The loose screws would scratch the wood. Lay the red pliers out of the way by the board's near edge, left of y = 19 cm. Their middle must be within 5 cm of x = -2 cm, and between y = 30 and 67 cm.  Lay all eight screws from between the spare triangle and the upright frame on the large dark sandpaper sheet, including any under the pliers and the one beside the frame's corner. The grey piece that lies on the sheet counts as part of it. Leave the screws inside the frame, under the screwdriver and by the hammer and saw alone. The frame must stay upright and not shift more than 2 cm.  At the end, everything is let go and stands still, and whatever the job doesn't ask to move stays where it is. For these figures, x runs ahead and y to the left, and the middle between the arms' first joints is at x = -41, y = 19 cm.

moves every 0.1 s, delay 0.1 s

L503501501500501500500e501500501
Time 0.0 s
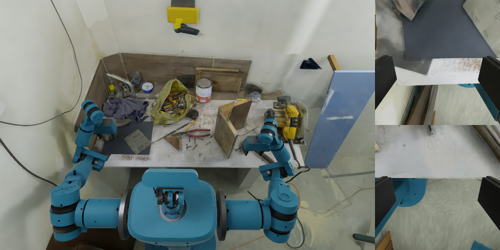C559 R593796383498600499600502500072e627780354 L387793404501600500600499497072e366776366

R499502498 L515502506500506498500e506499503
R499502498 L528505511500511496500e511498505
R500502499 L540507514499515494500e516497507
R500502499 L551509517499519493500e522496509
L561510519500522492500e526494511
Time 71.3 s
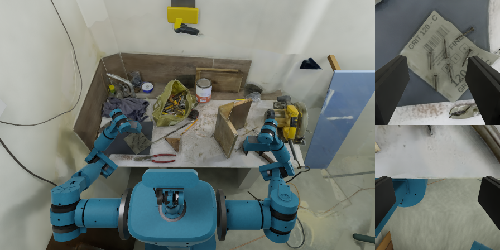C559 R593797383498600499600502500072e627780353 L420800418504597524599500483049e382782366

L552514512506506496500e517506498
L573519512509509495500e525508497
L588520509511512493500e530509496
L596518502511514493500e532509495
L595514495511514493500e532507494
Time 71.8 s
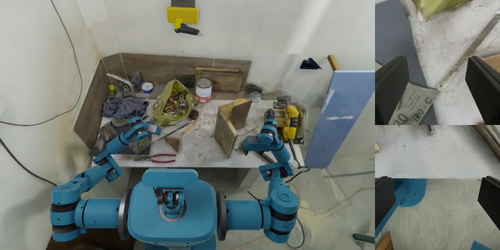C559 R593797383498600499600502500072e627780353 L460809424520590539593494465049e392785364

L586509490511513492500e528506494
L568505487509511493500e521505494
L541503489505507497500e514503496
L515502495501503499500e506501499
L503500499
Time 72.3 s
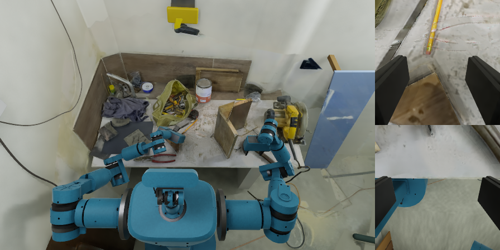C559 R593797383498600499600502500072e627780353 L489811420535582546586492449049e402787362

hold
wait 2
L506501502501501500500e502500499
L521504505503504498500e509501498
L540508508506507496500e516502496
L554511509508509495500e522502494
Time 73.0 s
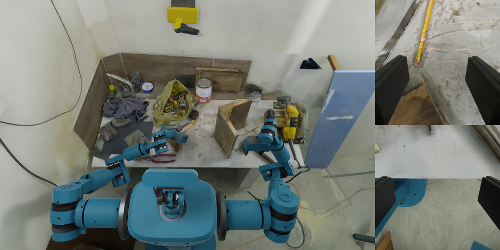C559 R593797383498600499600502500072e627780353 L499813423541578547582491444049e406787361

L562511508510512495500e527501493
L565511506511513495500e528500492
L562510502511513496500e527499492
L553507497511512497500e524499493
L541505495508510497500e518499494
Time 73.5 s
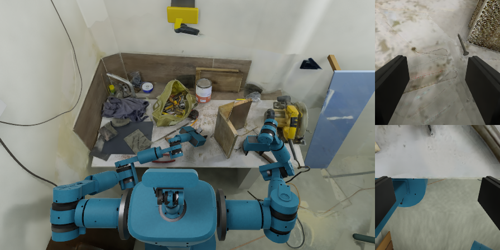C559 R593797383498600499600502500072e627780353 L531818425559564550566498425049e418787358

L525504496505506498500e511499496
L509502499e504500498
hold
hold
hold
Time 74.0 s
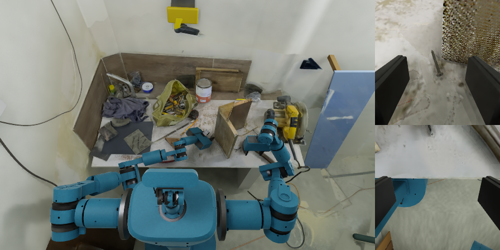C559 R593797383498600499600502500072e627780353 L537819424562560550562501422049e423788356

hold
L502503501500500500466
L503506502500500500466
L504507501500500500478e512508486
L505507501500500500493e516510482
L505508500
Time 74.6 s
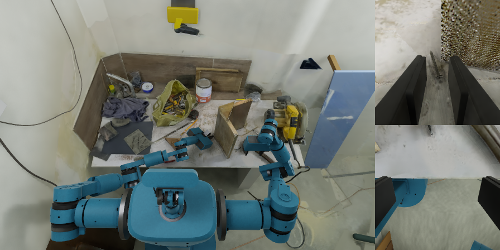C559 R593797383498600499600502500072e627780353 L539821425562560550562501421018e425789354

L503507502
L502505502
L501503501e508503492
L500502500500500500484e507504492
L501501499499500500484
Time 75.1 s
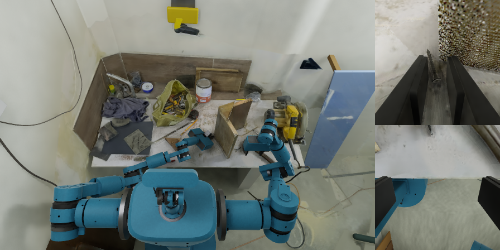C559 R593797383498600499600502500072e627780353 L541824425563560549562501421006e428790350

L500500500499500500494
L500500500500500500494
L500500500500500500494
L500476500
L500452501
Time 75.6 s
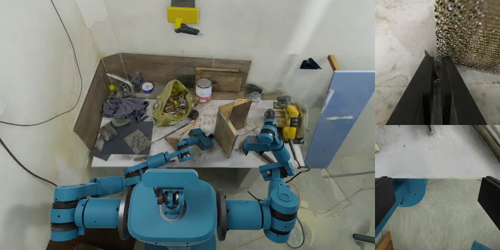C559 R593797383498600499600502500072e627780353 L540823425562561549562500421006e429790350

L501466501
L501490501
hold
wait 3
L493501500499499500494e496501501
L475502502496495502494e486503505
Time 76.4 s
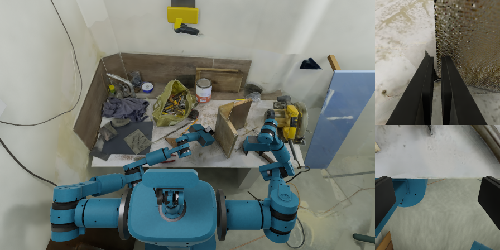C559 R593797383498600499600502500072e627780353 L540812425563561549562500421006e428787354

L453503504492490503494e473504509
L434503503489487503494e461504513
L421502499488486505494e453503514
L414499495489486506494e450500514
L415496491490486506494e450498512
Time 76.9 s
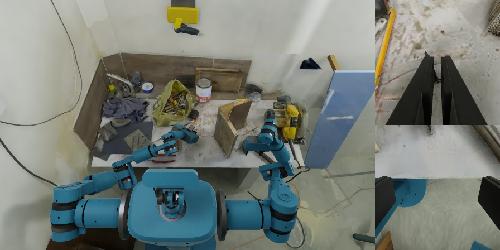C559 R593797383498600499600502500072e627780353 L504813425545575548580491440006e409789359

L423494488492487506494e455496510
L439494489494491505494e465495507
L463496493497495503494e478497504
L486498497e492498502
L497500500
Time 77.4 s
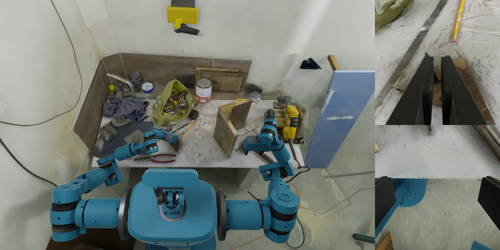C559 R593797383498600499600502500072e627780353 L478811420532582547588492453006e392788362

hold
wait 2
L487501505499497501494e496500500
L452505516496491504494e485503497
L411509524492485507494e472505493
L386510521490481508494e463506490
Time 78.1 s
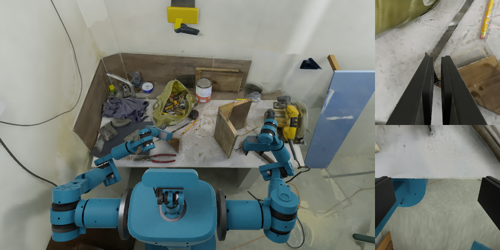C559 R593797383498600499600502500072e627780353 L457813426521587545594495465006e387788361

L382508512490481507494e462505488
L399505503491484506494e468504489
L436502498494489503494e480502493
L476500498498496501494e492501497
L496501499
